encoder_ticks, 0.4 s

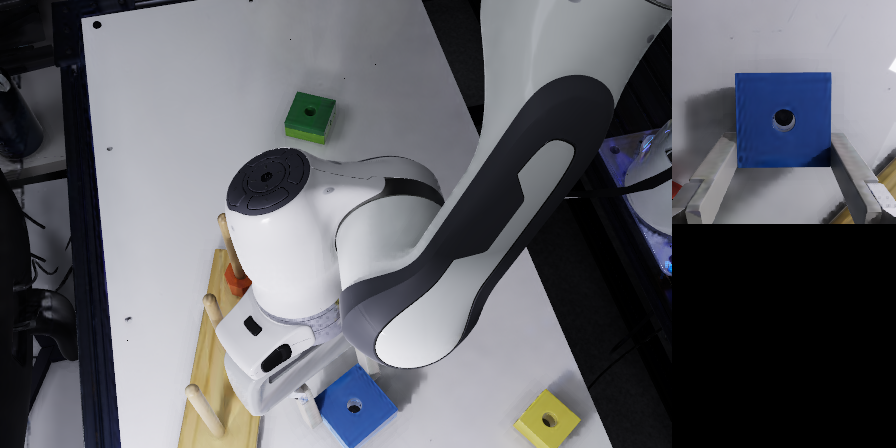R joints 9 23 4 -125 24 143 -77, 517 164 37, -12 25 -96, 91 42 0, 69. Camera 575 371 815, -12 -47 -87, -97 24 0
2151,2314,2097,630,2326,3676,1167,69

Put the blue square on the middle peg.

2116,2245,2084,761,2211,3441,1056,29
